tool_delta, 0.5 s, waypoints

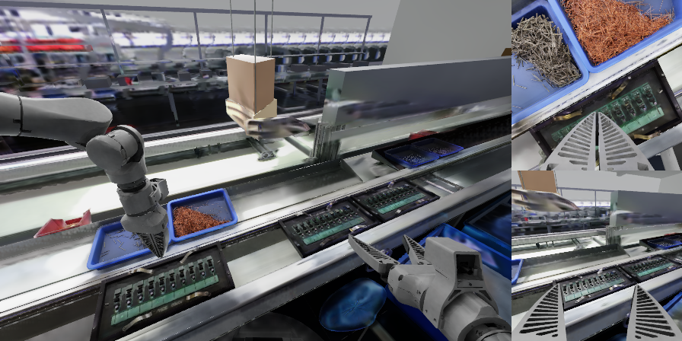R 290 409 328, 1 36 93, 100 1 -1, 119. L -278 516 375, 0 100 -1, 99 0 -11, 1. Base. Camera 595, 0 54 84, 100 1 0

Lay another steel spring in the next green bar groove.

R500500500 L490589511499503441499 B500500500
